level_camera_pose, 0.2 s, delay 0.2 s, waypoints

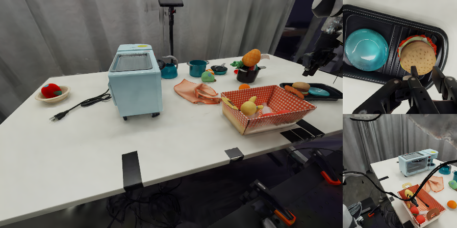R 632 262 624, -1 100 0, -99 -1 -14, 27. Camera 382, -1 61 79, 100 2 0
R658566406499600500401499486027

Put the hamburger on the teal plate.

R658569406499600500401499486081
